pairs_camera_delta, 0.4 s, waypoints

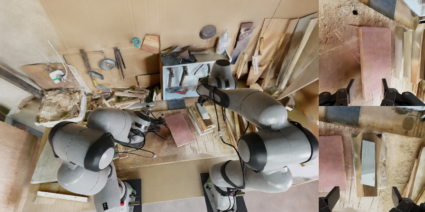R 317 -14 1116, 2 56 83, 96 -24 14, 90. L 19 138 1166, 64 26 72, 71 -56 -43, 50. Camera 1174, -2 -55 -83

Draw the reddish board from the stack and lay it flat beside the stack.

R: position x=+2 y=+4 z=-12 rotation rx=+0.4 ry=-0.3 rz=-0.5 grip=-1 | L: position x=-3 y=+5 z=-6 rotation rx=-0.1 ry=-1.3 rz=-0.2 grip=-1
